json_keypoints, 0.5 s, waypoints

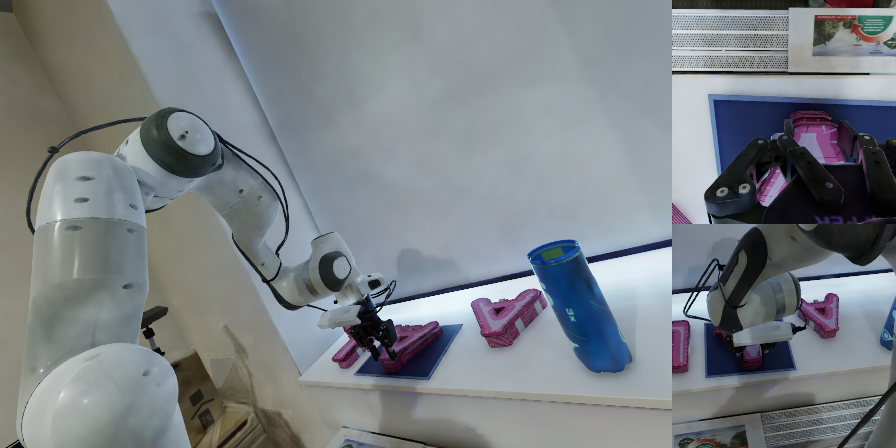R 503 179 45, -1 0 -100, -13 99 0, 51. Camera 39 -464 421, 63 78 -2, 69 -57 -45
{"arm": {"points": [503.2, 178.6, 165.1, 507.0, 143.9, 44.9, 498.0, 214.3, 45.2]}}

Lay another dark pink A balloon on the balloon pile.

{"arm": {"points": [503.4, 178.4, 158.9, 508.5, 135.7, 38.9, 498.3, 221.3, 38.9]}}
